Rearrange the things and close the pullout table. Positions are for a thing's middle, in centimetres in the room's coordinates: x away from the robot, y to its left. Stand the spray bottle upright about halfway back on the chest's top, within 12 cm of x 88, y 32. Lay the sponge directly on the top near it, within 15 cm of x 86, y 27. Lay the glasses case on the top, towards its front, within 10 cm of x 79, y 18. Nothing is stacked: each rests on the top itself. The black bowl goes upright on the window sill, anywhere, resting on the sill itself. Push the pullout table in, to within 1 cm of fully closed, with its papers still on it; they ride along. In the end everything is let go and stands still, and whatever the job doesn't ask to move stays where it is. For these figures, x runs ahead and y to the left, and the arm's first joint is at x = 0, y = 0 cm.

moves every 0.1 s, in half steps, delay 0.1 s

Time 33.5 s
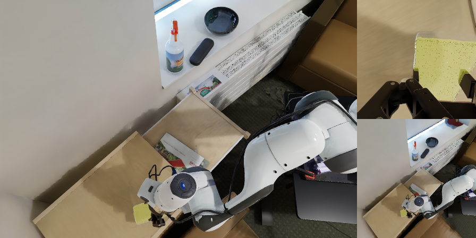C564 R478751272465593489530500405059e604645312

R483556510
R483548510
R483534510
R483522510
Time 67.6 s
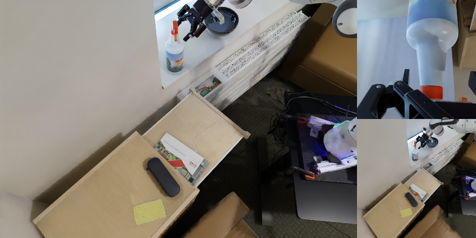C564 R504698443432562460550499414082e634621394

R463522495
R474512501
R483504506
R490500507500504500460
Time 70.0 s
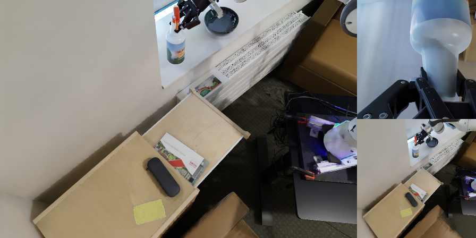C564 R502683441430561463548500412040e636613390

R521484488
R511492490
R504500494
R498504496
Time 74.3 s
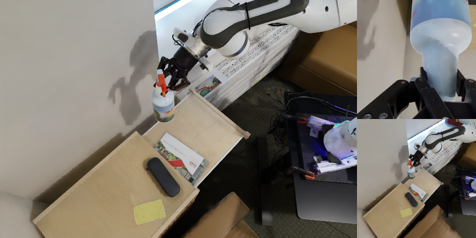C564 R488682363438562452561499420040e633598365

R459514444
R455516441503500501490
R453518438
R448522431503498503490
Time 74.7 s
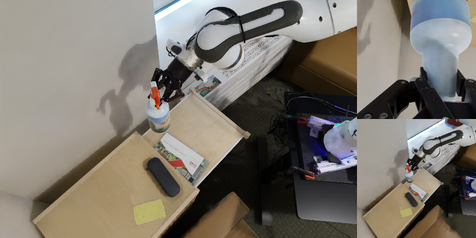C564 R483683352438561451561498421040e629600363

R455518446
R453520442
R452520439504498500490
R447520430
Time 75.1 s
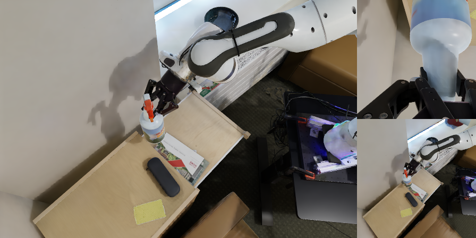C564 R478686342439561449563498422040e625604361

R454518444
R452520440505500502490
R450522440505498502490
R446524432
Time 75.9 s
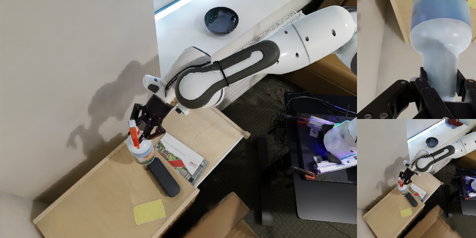C564 R468690321441561447566498425040e615612355

R453522447
R451524441505498502490
R447524439505500502490
R443524429507500501490
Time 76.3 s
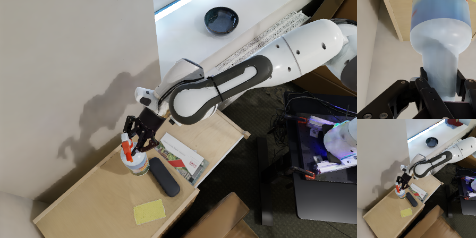C564 R463692312442561445567497426040e611618350

R452520443507500501490
R451524437505498502490
R450526435505498502490
R446530430505498502490
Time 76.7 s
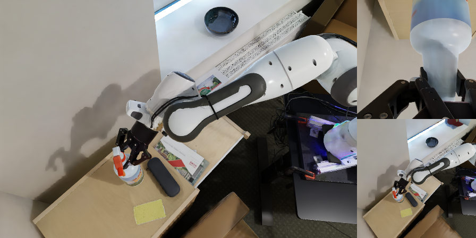C564 R457694301443561445568498426040e606625344

R450542435505496502490
R456554439505496502490
R465564459
R474570477
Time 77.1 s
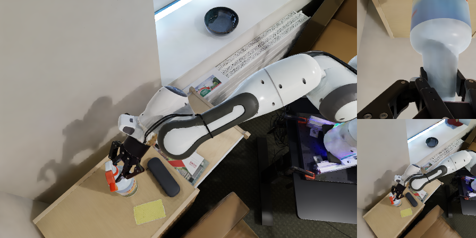C564 R453700292443561445568498427040e603634339

R482566489
R485560496
R489548496505498502490
R491538495506496504490
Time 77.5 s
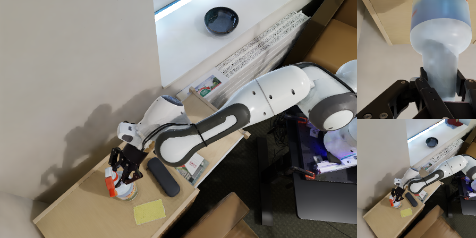C564 R451710292443561445568496426040e600641337

R492524493506496504490
R493514490507496506490
R495506489507496506490
R498508490507496506490
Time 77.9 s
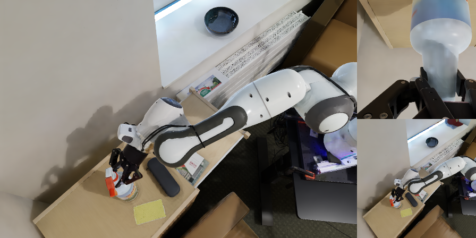C564 R451712292443561445567496426040e600644337

R496508491507496506539
R497510493507496506539
R497508493506496504539
R498510496505498502532
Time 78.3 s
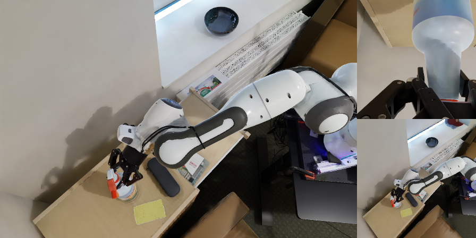C564 R450711291443561445568498427056e600644337

R513500514504498500534
R528490527504498500525
R551468549504500500516
R576446564503498497507
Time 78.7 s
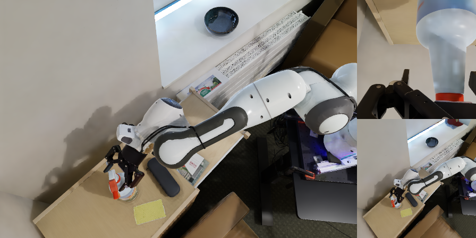C564 R450709293441560446568501427090e601641339

R604428566
R624418563501496493500
R644424550503498492500
R660434536506498493500
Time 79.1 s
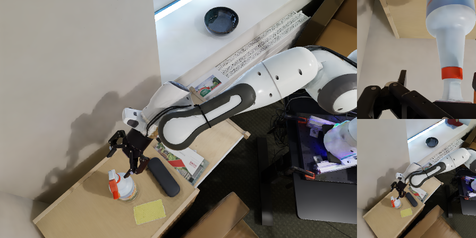C564 R456696302440558444568500427090e606627346

R639466519507498492500
R628482513507498492500
R614490513507500492500
R592500512506500493500
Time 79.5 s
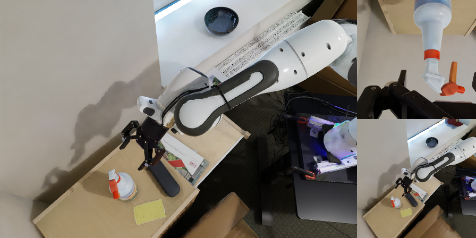C564 R469688304441559444569500428090e614613351

R572504513506500493500
R556508511504500494500
R544510508504500494500
R538510506
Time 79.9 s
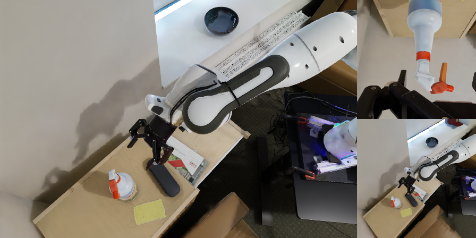C564 R473688305442560445569500428090e618609352

R536508507
R534508506
R530510504
R522512499
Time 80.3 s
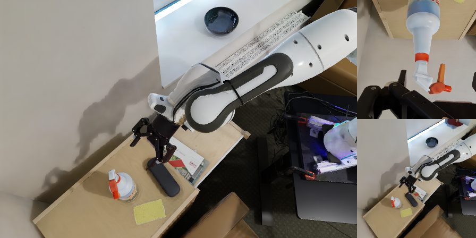C564 R476687306443561446569500427090e619607352

R512512497
R503508497
R497504497
R493500499
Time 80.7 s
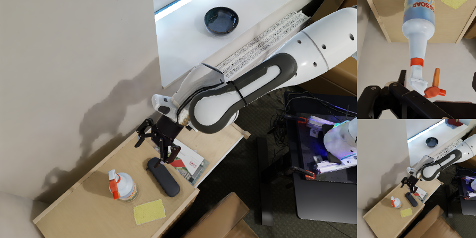C564 R479689306444562446569499428090e621605352

R491498500
R491498500
R491498500
R491498500
R491498500
R493498499
R493500499
R495502498
R495504498
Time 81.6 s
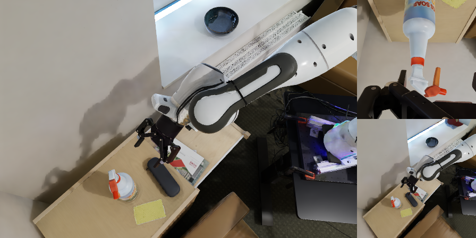C564 R478688306444562446569500428090e620605352

R497504497
R497504497
R497504497
R497502497
hold
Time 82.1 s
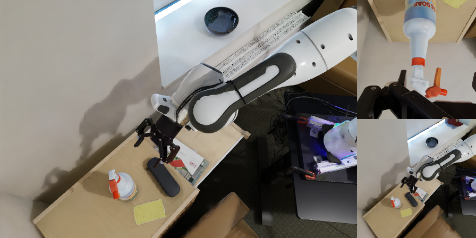C564 R478689306444562446569499428090e620606352

hold
hold
hold
hold
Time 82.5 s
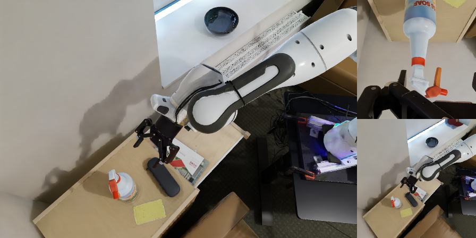C564 R478689305444562445569499428090e620606352

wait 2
R510526526506502499500e503500505
R538590591518502492500e505500515
R587678687535502481500e509498529
R586662672531500481500e510496526
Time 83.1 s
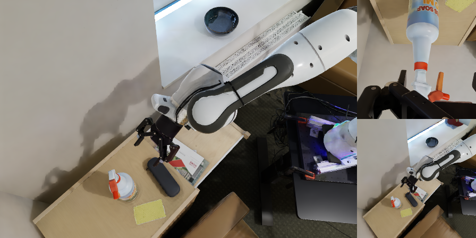C564 R480697314444566450569503427090e620607354

R645710741542500472500e516494539
R618642668529498478500e516490526
R691680731539498466500e527484534
R654622665528498474500e524482522
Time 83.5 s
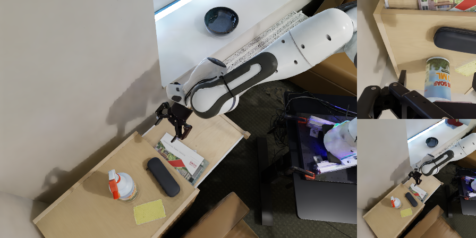C564 R496725346452580463568508427090e620608359

R734654724535498462500e532478531
R683600657524496471500e530476521
R758616695527496463500e537472527
R695568630518498472500e534470517
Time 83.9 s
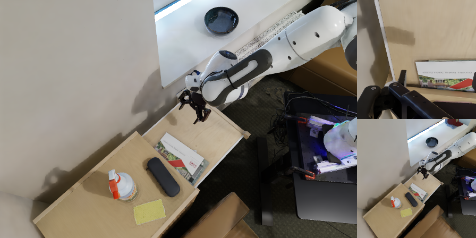C564 R522748376466591476570507429090e621609364

R749572647517498466500e540468519
R682536592511498475500e536468510
R703534591510498473500e538466511
R673518563506500480500e536466507
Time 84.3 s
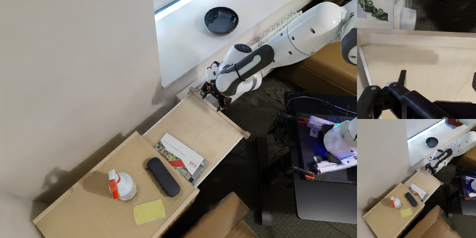C564 R551761396479596483571503429090e623608367

R628502538504500485500e532468503
R579488514502500490500
R540478497
R524474491
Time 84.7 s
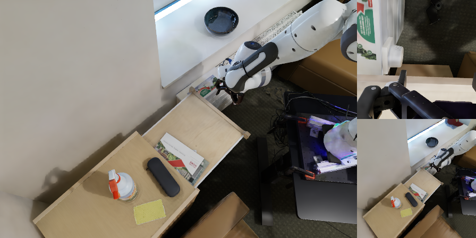C564 R564764402485598485571500429090e625607369

R524476491
R524478491
R523482492
R517486494
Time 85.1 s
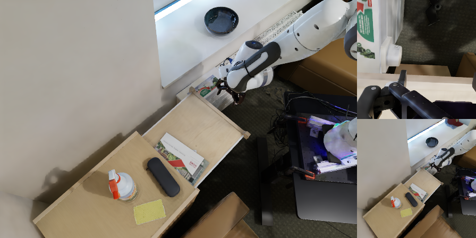C564 R565762401485598485572500430090e626606368

R510492498
R504498500
hold
R497506503
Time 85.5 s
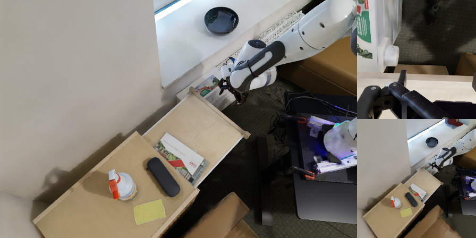C564 R567760401486598486571500429090e628604367

R496506502
R496506502
R496506502
R496506502
R496506502
R496506502
R496506502
R493534499
R489562496
R482588491
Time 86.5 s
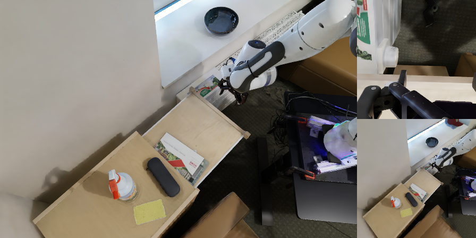C564 R568762400487598485571499429090e626606368

R475604489
R473596490
R468574488499500507500
R463552486499500507500
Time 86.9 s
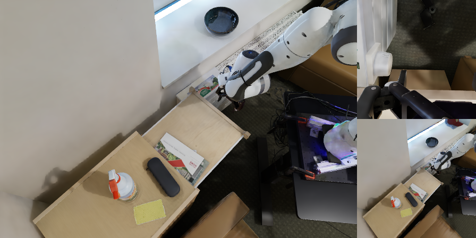C564 R567776398489598485571497430090e620614371

R457530483500500509500
R455516479502500508500
R454506473501502506500
R455504470501502506500
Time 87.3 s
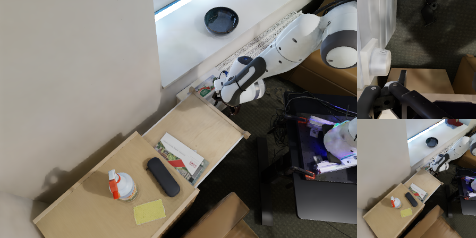C564 R562779395488598484572498431090e617619371

R444502455
R433502441
R438502447
R430502440
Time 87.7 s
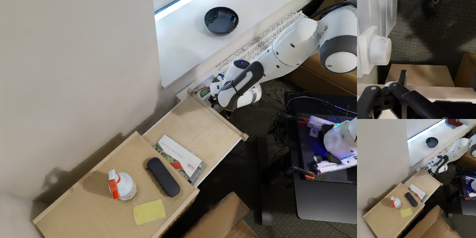C564 R556779389487598484572498430090e615620368

R429502438
R426504435
R442504452
R439504449
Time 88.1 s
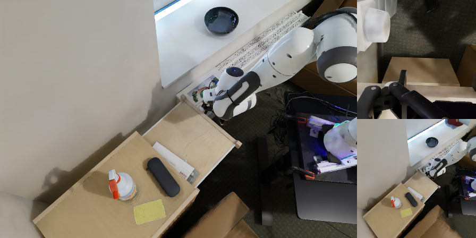C564 R547779379486598485572499430090e612621362

R435504446
R429504438
R441504450
R437504445
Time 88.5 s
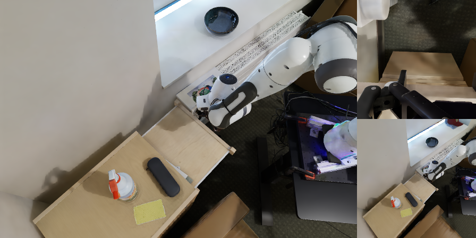C564 R539779372485598486571500430090e609623356

R435504442
R429504438
R444504451
R440504446
